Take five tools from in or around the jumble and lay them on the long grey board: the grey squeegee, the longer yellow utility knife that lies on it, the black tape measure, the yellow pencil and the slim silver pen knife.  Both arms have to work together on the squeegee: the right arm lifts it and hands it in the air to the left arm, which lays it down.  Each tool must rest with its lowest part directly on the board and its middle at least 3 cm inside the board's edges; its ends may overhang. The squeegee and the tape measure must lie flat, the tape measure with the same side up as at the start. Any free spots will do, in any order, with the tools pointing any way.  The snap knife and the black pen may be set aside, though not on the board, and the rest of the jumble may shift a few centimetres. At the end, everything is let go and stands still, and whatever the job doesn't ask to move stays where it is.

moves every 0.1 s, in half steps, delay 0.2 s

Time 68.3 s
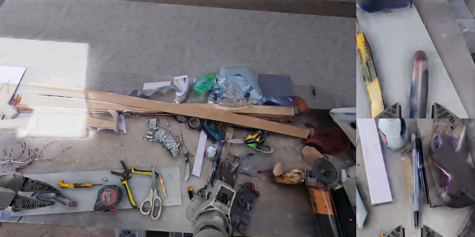C568 R532656246515594532588501453015e592538205 L398671239549586485470500405030e376549192

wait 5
R507520509 L500476500
R514542520500498500500 L500454500
R520558521500494500500 L504430513502492500509
R520560519 L513418522502486500509
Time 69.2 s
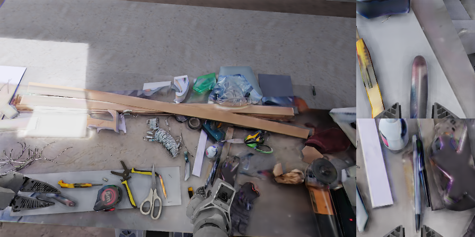C568 R534660249515593533589502454015e592540205 L400665239548586484469500405032e375545189

R515550512 L520428531502484500516e491448473
R511542507 L520444533500482500513e500456486
R506534501 L521452539504486499513
R504528499 L519464529502488498508
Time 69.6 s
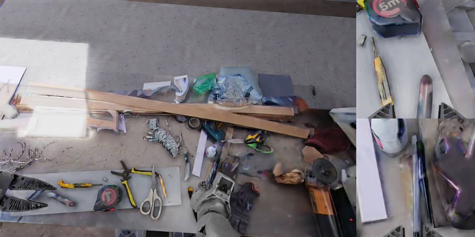C568 R536669252514593533589502455015e592544206 L403653243549586489479500402050e373537184

R502522498 L514478518500490500508
R504518497 L510482513500492500505e510476503
R504514497 L505490509e511480507
R504512499 L504486515
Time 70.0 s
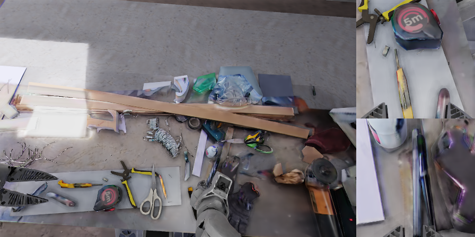C568 R536672252514593533589502455015e592546207 L406650245550586491484499401058e373534183

R502508500 L501494508
R504506499 L499498504
R502504498
R502504498
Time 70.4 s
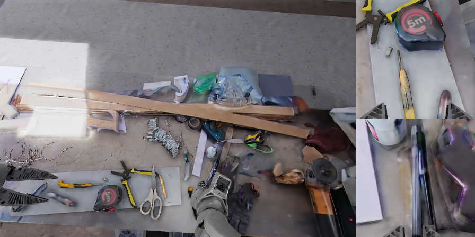C568 R536673252514593532589502455015e591546207 L406648247550586492484500401058e374532184

R502504498
hold
hold
hold
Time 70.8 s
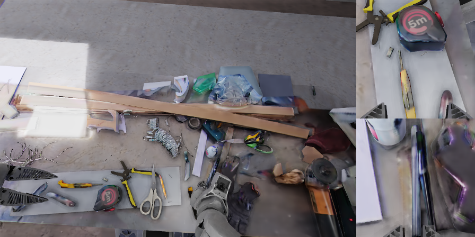C568 R536674252514593533589502455015e591547207 L406648247550586492484500401058e374532184

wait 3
R500502500
R500504500
hold
R502502502
R502502502
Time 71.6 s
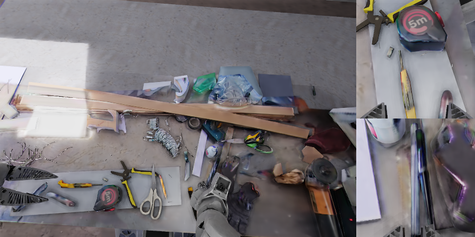C568 R536674252514594532590502456015e591547207 L406648247550586492485500401058e374532184

R502502502
R500504500
hold
R500504500
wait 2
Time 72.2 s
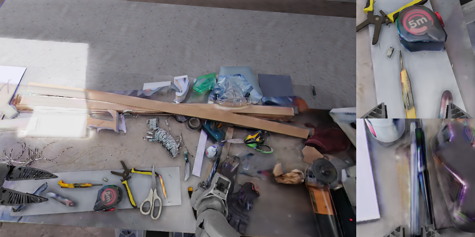C568 R536675252514594532590502456015e591547207 L406648247550586492485500401058e374532184

R502502502
R502504502
hold
R500500500
hold
R500498500
R500496498
R500496498
R500496500
R502496500
R502494500
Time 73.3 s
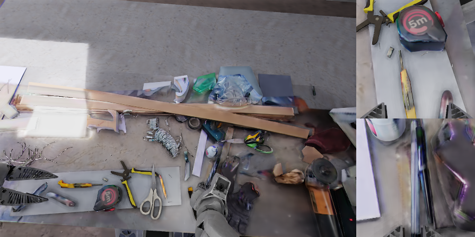C568 R536675252514593533590502456015e591547207 L406648247550586492485500401058e374532184

R502496500500500500485
R502498498500500500485
R500500498500500500495
R500500500500500500495
R500500500500500500495
